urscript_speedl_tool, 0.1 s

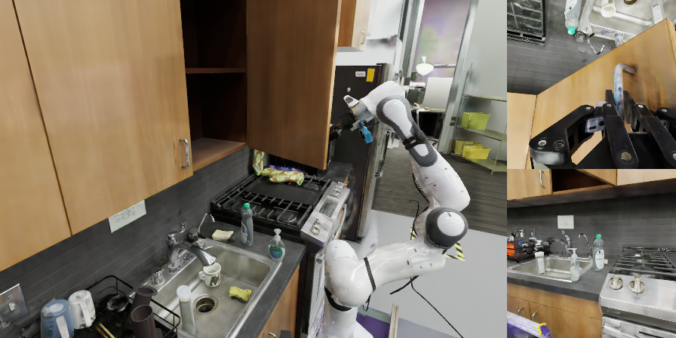R 269 279 1109, -75 65 14, -18 0 -98, 12. Camera 880, 0 34 94, 100 0 0

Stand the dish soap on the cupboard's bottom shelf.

speedl(in_tool([0.002, -0.002, -0.011, 0.00, 0.00, 0.00]), a=5)
rq_move(172)
